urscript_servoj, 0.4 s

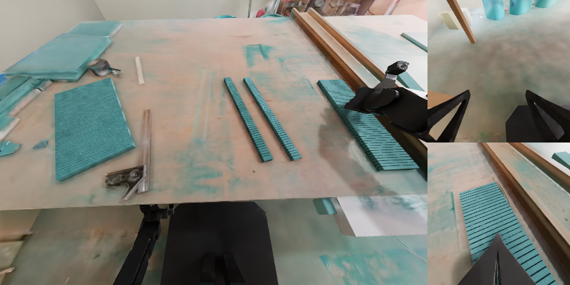R joints -38 71 54 -104 -85 -49 25, 584 -479 29, 72 -25 -64, -35 -94 -2, 0. L joints -28 -8 3 71 1 1 15, 303 298 -350, 84 8 -53, 0 -99 -15, 100. Torso joints 120. Base. Camera 220 25 362, 50 0 -87, 0 -100 0
servoj([-0.6712, 1.2392, 0.9366, -1.8129, -1.4801, -0.8473, 0.4299]) # right
rq_move(255) # right
servoj([-0.4891, -0.1408, 0.0592, 1.2317, 0.0099, 0.0127, 0.2568]) # left
rq_move(1) # left
set_torso([0.120])
set_base([0.000, 0.000, 0.0000])

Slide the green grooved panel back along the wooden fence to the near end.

servoj([-0.5416, 1.3776, 0.9016, -1.9513, -1.5923, -0.8482, 0.3068]) # right
rq_move(2) # left
set_base([0.000, 0.000, -0.0004])
